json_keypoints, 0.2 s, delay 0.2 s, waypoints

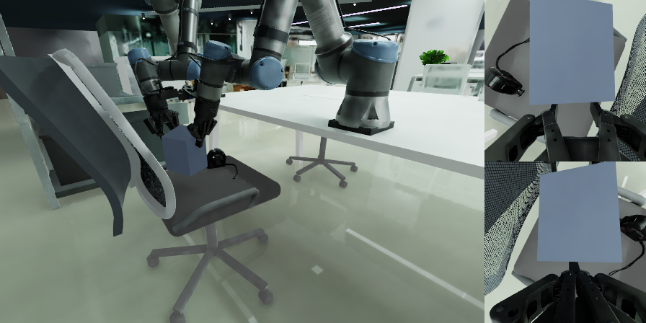R -386 -131 -62, -13 31 -94, 92 39 1, 0. L -441 4 -68, 13 -30 -95, -93 -38 -1, 50. Camera -717 -849 192, 54 75 -39, 81 -59 -2
{"right": {"points": [-371.0, -168.6, 50.6, -395.3, -134.9, -62.5, -376.7, -127.1, -62.3]}, "left": {"points": [-456.6, 39.6, 45.2, -473.7, -9.2, -68.6, -408.7, 17.1, -68.0]}}

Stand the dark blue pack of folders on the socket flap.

{"right": {"points": [-371.2, -166.6, 129.7, -396.0, -131.6, 17.2, -377.2, -124.0, 17.3]}, "left": {"points": [-454.4, 36.6, 126.3, -471.9, -13.3, 13.1, -407.0, 12.8, 13.2]}}
